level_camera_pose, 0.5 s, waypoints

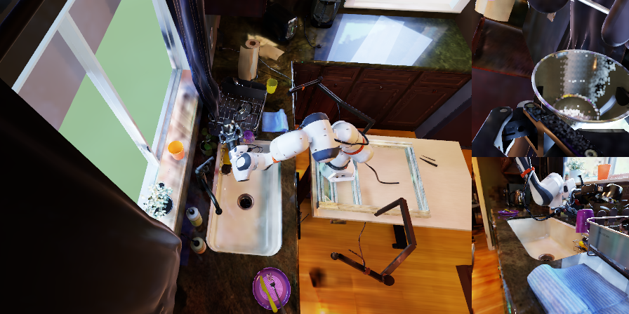R -39 1229 857, -23 -13 96, -92 35 -17, 76. Camera 1428, 0 89 47, 100 0 0
R490807464477487596408535483076

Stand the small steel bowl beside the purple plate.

R498808435487539591403515480036
